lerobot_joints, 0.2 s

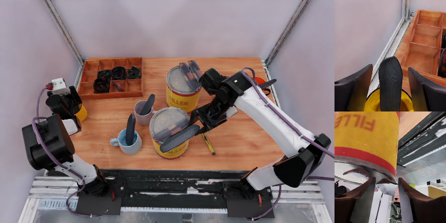R joints 36 87 89 -85 -15 93, 180 -77 220, -6 29 -96, -84 -54 -11, 36. L joints 29 95 34 53 6 5, 404 508 127, 91 38 -14, 38 -92 -7, 59. Camera -118 12 854, 51 2 -86, 2 -100 -2
{"right_j1.pos": 36.4, "right_j2.pos": 86.9, "right_j3.pos": 89.3, "right_j4.pos": -84.5, "right_j5.pos": -15.0, "right_j6.pos": 93.4, "right_grip.pos": 42, "left_j1.pos": 28.8, "left_j2.pos": 94.6, "left_j3.pos": 34.4, "left_j4.pos": 52.9, "left_j5.pos": 5.9, "left_j6.pos": 5.3, "left_grip.pos": 68}

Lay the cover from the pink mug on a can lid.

{"right_j1.pos": 36.5, "right_j2.pos": 86.8, "right_j3.pos": 89.3, "right_j4.pos": -84.5, "right_j5.pos": -15.0, "right_j6.pos": 93.4, "right_grip.pos": 0, "left_j1.pos": 28.8, "left_j2.pos": 94.6, "left_j3.pos": 34.4, "left_j4.pos": 52.9, "left_j5.pos": 5.9, "left_j6.pos": 5.3, "left_grip.pos": 67}
